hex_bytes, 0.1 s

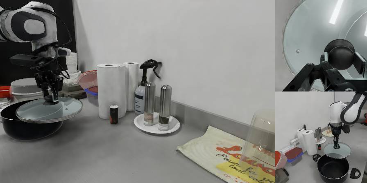R -338 257 698, -1 100 -1, -89 -1 45, 47. Camera 441, 1 30 95, 100 -3 0

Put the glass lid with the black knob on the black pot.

7EA8B88007FC80C7FEEB4
